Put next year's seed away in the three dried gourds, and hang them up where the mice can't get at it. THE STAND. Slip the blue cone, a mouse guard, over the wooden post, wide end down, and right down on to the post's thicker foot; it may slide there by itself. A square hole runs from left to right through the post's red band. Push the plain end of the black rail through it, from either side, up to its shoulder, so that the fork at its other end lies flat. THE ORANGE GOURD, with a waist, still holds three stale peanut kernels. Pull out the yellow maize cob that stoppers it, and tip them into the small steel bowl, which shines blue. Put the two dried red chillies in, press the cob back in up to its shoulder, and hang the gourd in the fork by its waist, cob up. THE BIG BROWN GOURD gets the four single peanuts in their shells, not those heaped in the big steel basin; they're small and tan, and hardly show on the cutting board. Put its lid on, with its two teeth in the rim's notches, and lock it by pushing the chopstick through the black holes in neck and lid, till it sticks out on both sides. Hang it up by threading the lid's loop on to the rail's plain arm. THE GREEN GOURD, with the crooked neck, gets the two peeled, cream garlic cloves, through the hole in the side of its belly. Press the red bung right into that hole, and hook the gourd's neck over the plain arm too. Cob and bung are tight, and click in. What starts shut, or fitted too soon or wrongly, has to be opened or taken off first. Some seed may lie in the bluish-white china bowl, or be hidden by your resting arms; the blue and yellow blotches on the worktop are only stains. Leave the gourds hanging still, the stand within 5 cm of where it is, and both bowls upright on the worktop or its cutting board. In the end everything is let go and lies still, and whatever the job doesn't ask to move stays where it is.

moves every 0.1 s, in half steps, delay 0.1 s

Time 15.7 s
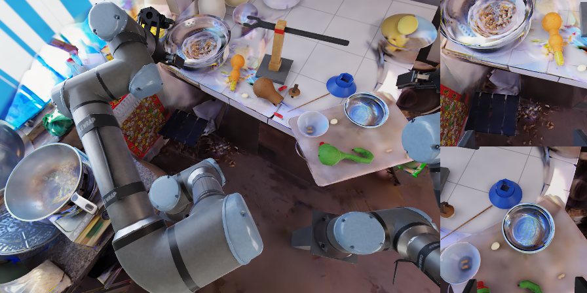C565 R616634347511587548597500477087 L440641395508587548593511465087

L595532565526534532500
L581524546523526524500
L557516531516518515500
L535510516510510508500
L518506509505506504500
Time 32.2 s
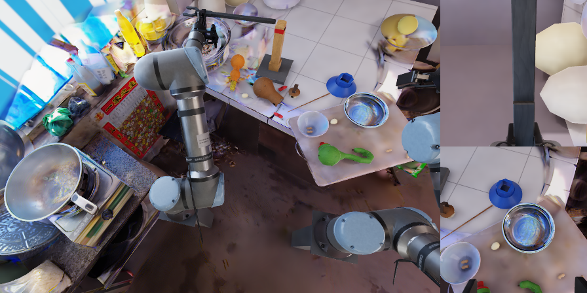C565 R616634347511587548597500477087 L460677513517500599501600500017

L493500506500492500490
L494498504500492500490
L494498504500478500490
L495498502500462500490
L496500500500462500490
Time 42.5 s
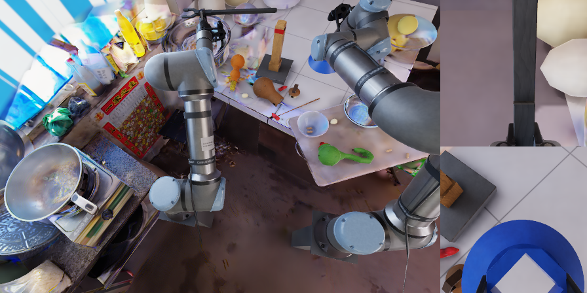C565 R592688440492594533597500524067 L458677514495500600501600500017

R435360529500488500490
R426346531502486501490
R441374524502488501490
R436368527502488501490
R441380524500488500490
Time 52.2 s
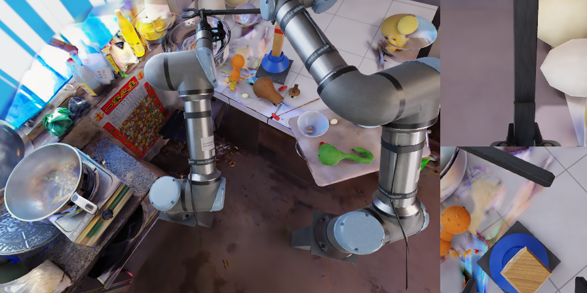C565 R545664467488594533594500535088 L458677514495500600501600500017

R498436450
R499464470
R500480483
R501490492
R500494496
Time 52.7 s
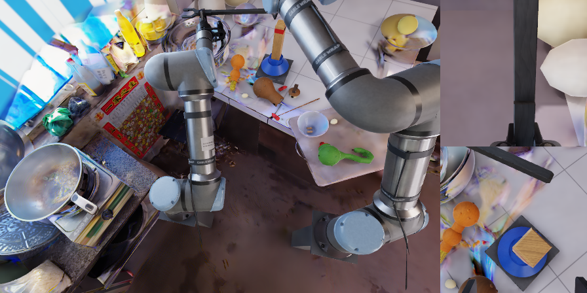C565 R544654460488594533594500535088 L458677514495500600501600500017

R500496496
hold
hold
hold
hold
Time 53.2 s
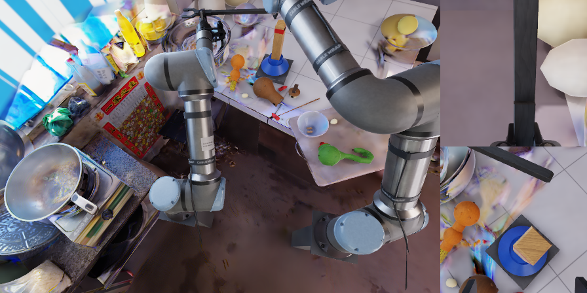C565 R544653460488594533594500535088 L458677514495500600501600500017

hold
L499500502500504500490
L502500505500514500490
L503500508500528500490
L503500508500540500490
L504498501500550500490
L502496494500550500490
L502496490500544500490
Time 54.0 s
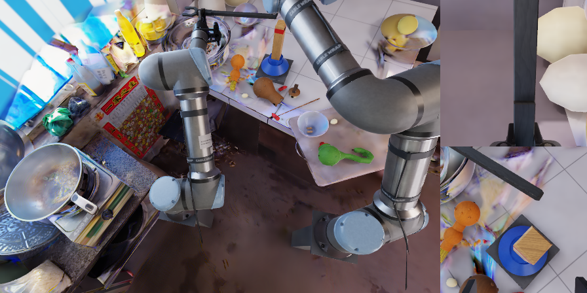C565 R544653460488594533594500535088 L459677515513501599501600499017

L500496489502530501490
L499498491502518501490
L500498496502510501490
hold
hold
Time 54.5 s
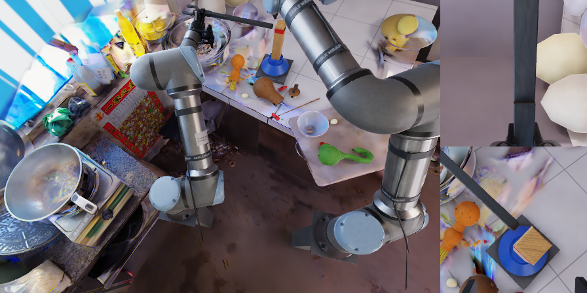C565 R544653460488594533594500535088 L459677513526500597501600500017

hold
hold
hold
hold
hold
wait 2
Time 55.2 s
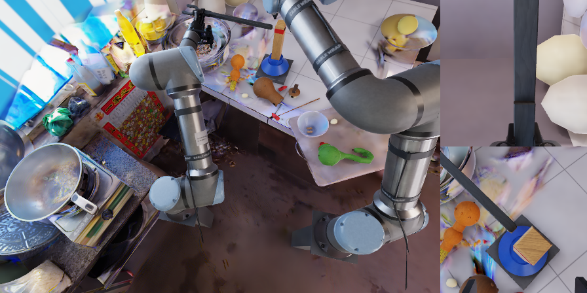C565 R544654460488594533594500535088 L459677513526500597500600500017

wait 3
L508500495
L514500491
L521500489
L525498486
L527494485
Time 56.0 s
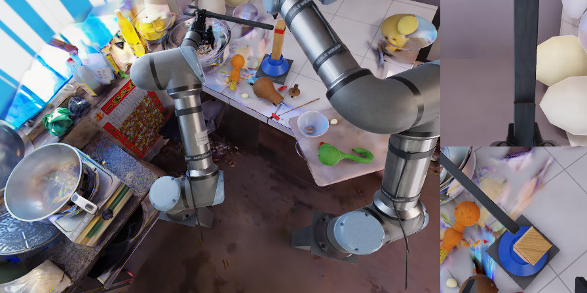C565 R544654460488594533594500535088 L461678513526500597500600500017

L529494486
L529494486498500499490
L529494486
L534494483
L500500500500500500490
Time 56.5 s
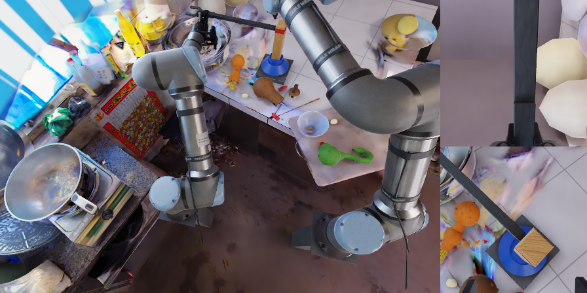C565 R544654460488594533594500535088 L464677511525501597501600499017

L500500500
L495500502
hold
hold
hold
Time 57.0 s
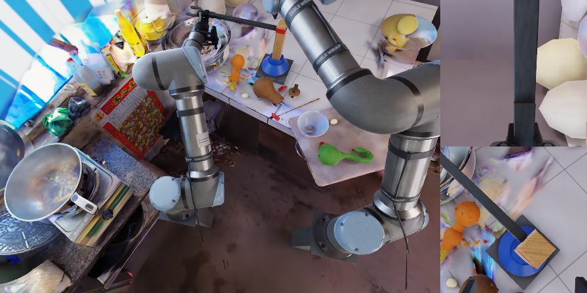C565 R544654460488594533594500535088 L464677511525501597501600499017

hold
L504500500
L502500501
L499500502
L497500501
hold
L497500501
L499500502
L497500501
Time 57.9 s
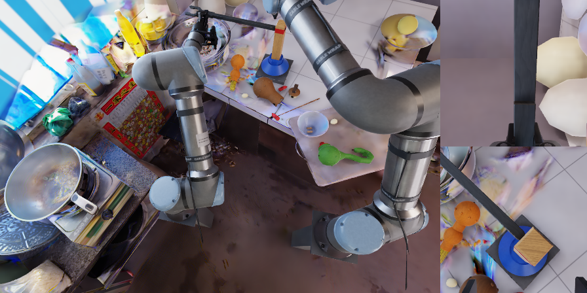C565 R544654460488594533594500535088 L463678511525500597500600499017

L497500501
L499500502
L497498503
L497498503
L494496504
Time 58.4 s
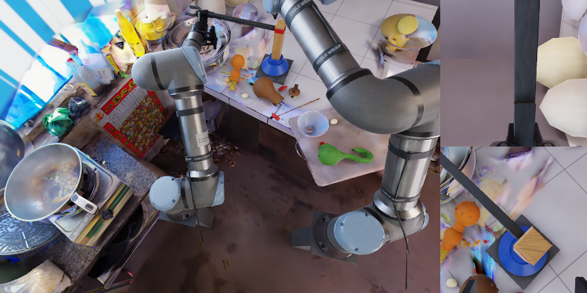C565 R544654460488594533594500535088 L463677512525500597500600499017

L492496503
L492496505501502498490
L492496503
L492498503
L495500502
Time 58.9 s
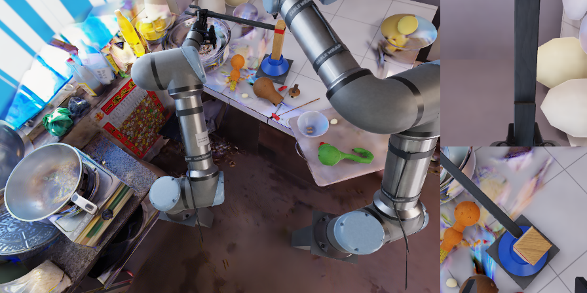C565 R544654460488594533594500535088 L462677512526500597501600500017

L496500500
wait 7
L502500501
L502498501
L509498499
L517498496
L524498492
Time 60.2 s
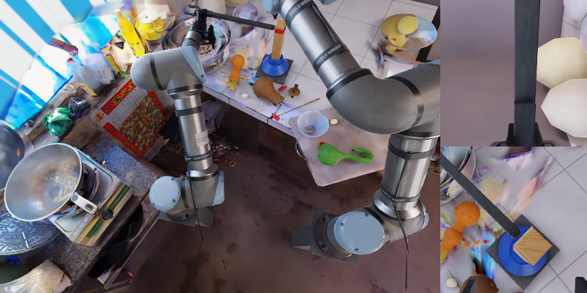C565 R544654460488594533594500535088 L462677512526500597501600500017

L525498490
L526496489
L527494487
L529494486
L532494484
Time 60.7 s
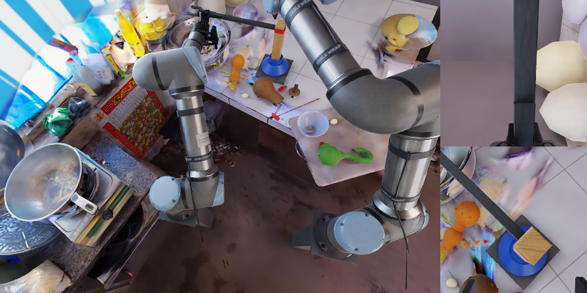C565 R544654460488594533594500535088 L465677511526500597501600499017

L532494484
L532494484
L532494484
L532494484
L532494484
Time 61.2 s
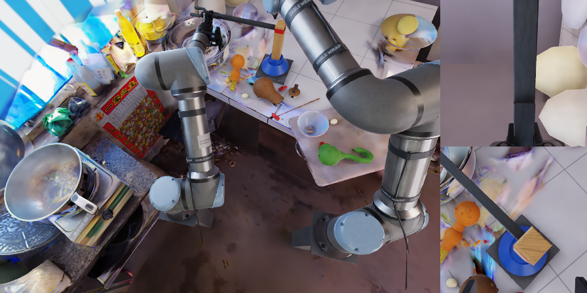C565 R544654460488594533594500535088 L470677509526500597501600499017

L532494484
L532494484
L529494486
L529494486
L531494486
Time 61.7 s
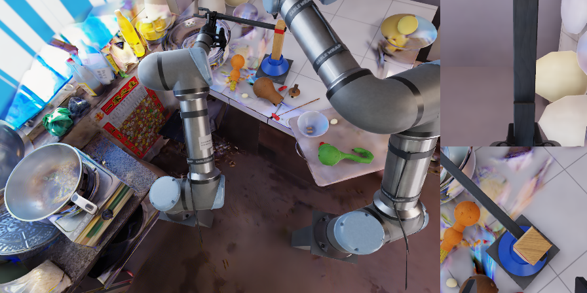C565 R544654460488594533594500535088 L474678507526500597501600499017

L532494484
L532492484
L532492484
L532492484
L532494484
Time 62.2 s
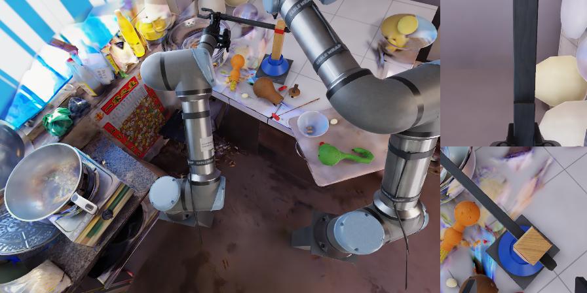C565 R544654460488594533594500535088 L479677505526500597501600499017

L532494484
L532494484
L532494484
L532494484
L529494486
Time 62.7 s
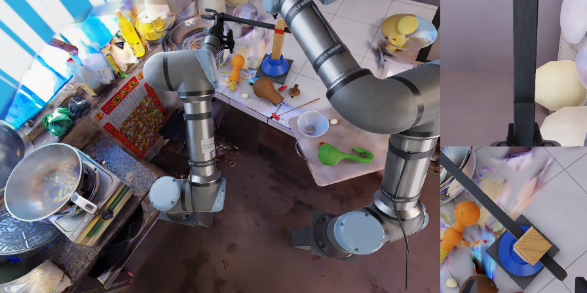C565 R544654460488594533594500535088 L483678503526500597501600499017

L529494486
L529494486
L530494484
L532494484
L532494484
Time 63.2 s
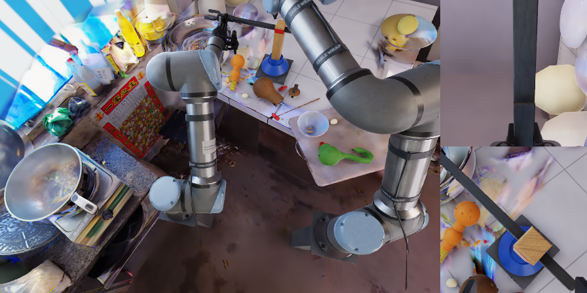C565 R544654460488594533594500535088 L487678501526500597501600499017

L532494484
L532494484
L532492484
L532492484
L532492484
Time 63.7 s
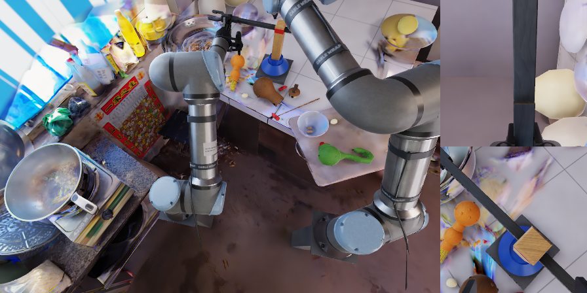C565 R544654460488594533594500535088 L492678498526500597501600499017

L532494484
L529494486
L529494486
L529494486
L530494484
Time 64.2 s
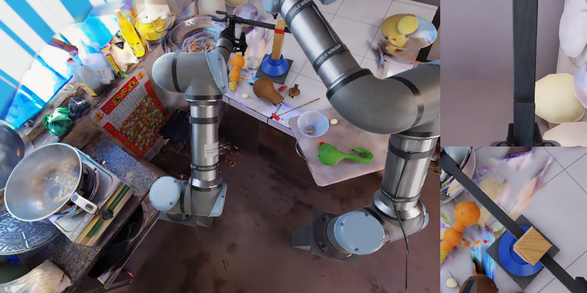C565 R544654460488594533594500535088 L497678496526500597501600499017

L532494484
L532494484
L532494484
L532494484
L532494484
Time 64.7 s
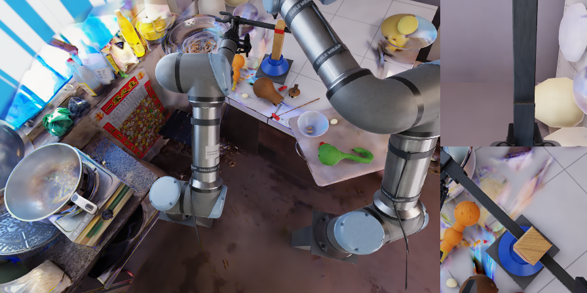C565 R544654460488594533594500535088 L501678494526500597501600499017

L532494484
L532494484
L532494484
L530494484
L529494486
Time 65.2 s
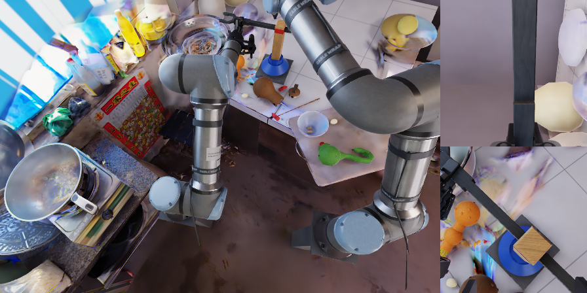C565 R544654460488594533594500535088 L505678492526500597501600499017

L529494486
L530494484
L530494484
L532494484
L532494484
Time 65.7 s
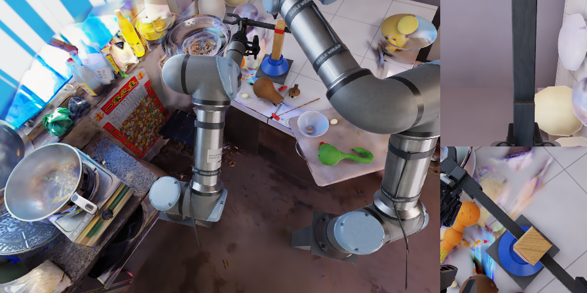C565 R544654460488594533594500535088 L510678490526500597501600499017

L532494484
L532494484
L532494484
L532494484
L531494486
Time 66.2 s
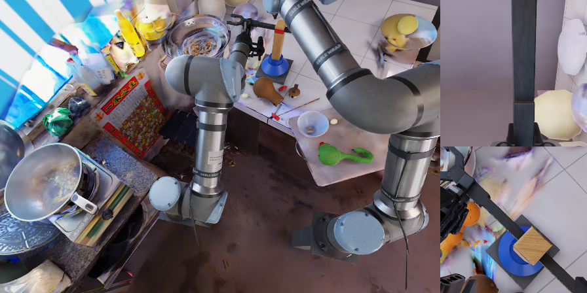C565 R544654460488594533594500535088 L514678488526500597501600499017

L529494486
L529494486
L531496486
L531496486
L531496486
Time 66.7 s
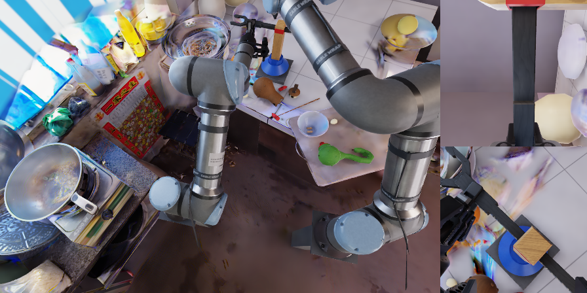C565 R544654460488594533594500535088 L518677486526500597501600499017

L531496486
L531498486
L531498486
L531498486
L531498486
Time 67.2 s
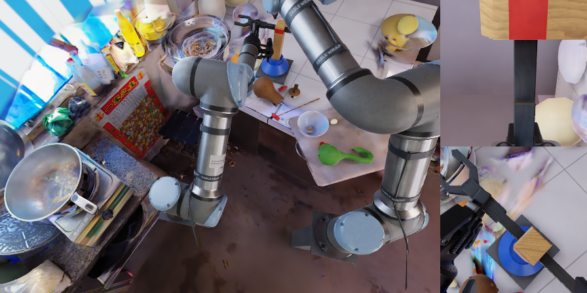C565 R544654460488594533594500535088 L523677484526500597501600500017

L528498487
L526500489
L523500490
L521500491
L519500490
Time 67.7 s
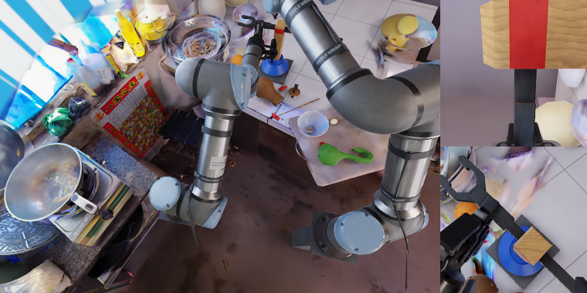C565 R544654460488594533594500535088 L527677482526500597501600500017

L516500493
L514498492
L513498494
L513498494
L513498494
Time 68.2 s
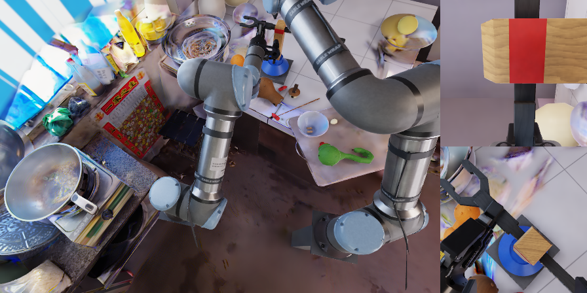C565 R544654460488594533594500535088 L529677481526500597501600500017

L512500496
L510500495
L510500495
L510500495
L510500497
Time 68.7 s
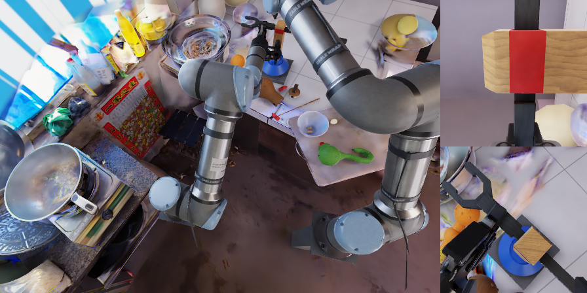C565 R544654460488594533594500535088 L531677480526500597501600500017

L510498497
L510498497
L508498497
L508500495
L508500495
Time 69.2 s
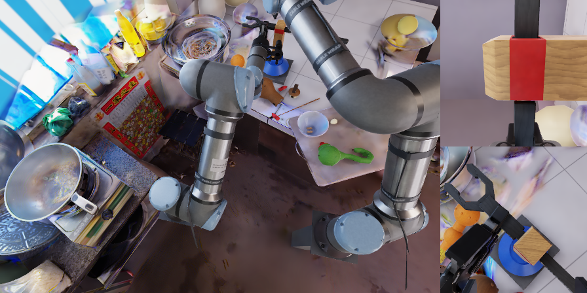C565 R544654460488594533594500535088 L532677480526500597501600500017

L508500497
L508500497
L505500498
L504498500
hold
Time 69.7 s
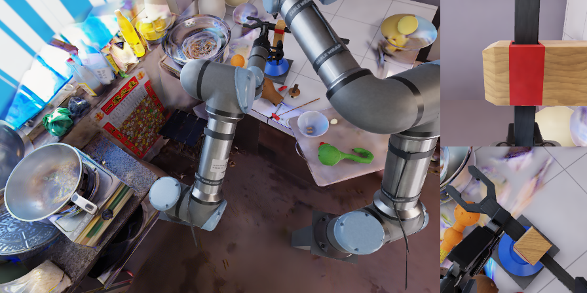C565 R544654460488594533594500535088 L532677479526500597501600500017

hold
hold
hold
hold
L501500498
L503500497
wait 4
L503500499498500499539
L503500499498500499539
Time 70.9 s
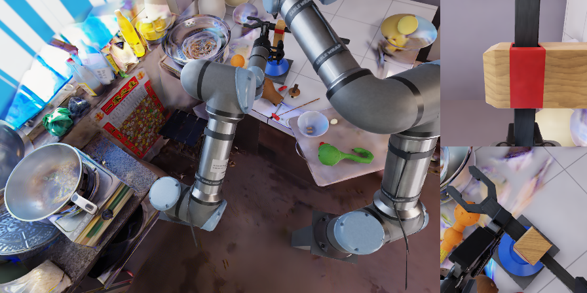C565 R544654460488594533594500535088 L533677479526500597501600500017

L503500499498500499539
L503500499500500500539
L498498499500500500527
L498496499500500500512
L494496487
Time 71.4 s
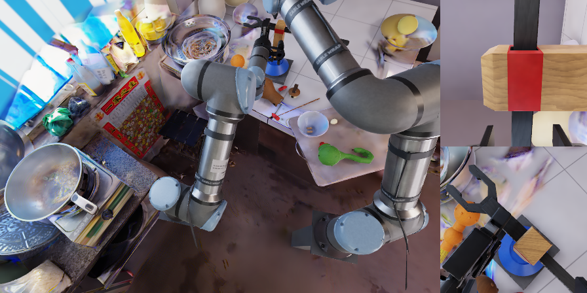C565 R544654460488594533594500535088 L533677479526501597501600499056

L492498476
L490500466
L488502459
L488502454
L488502454
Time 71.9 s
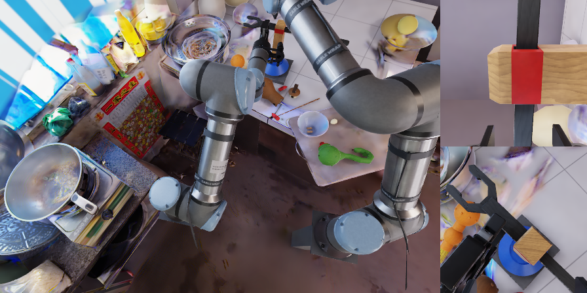C565 R544654460488594533594500535088 L532677475526501597501600499056

L484510459495506507500
L480518464492512514500
L478526474487518523500
L472534483485522528500
L472538489481524531500
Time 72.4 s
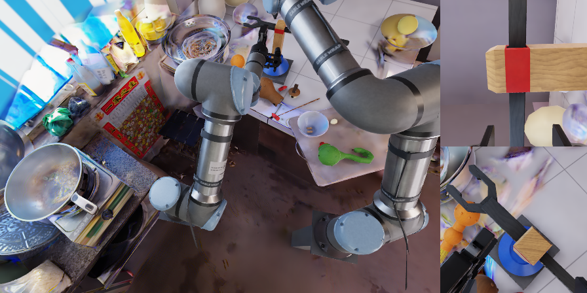C565 R544654460488594533594500535088 L530678470530505595496600496056

L471542491481526533500
L471542493481526533500
L471544493479528533500
L469544492478528534500
L469544492478528534500
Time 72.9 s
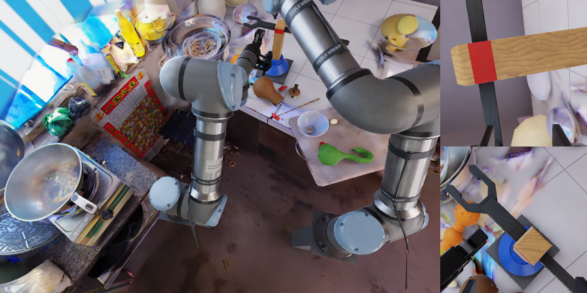C565 R544654460488594533594500535088 L525685468541522589476596487056

L469544492478528534500
L469544492481528533500
L469544492481528533500
L469542492481528533500
L469542492481528533500
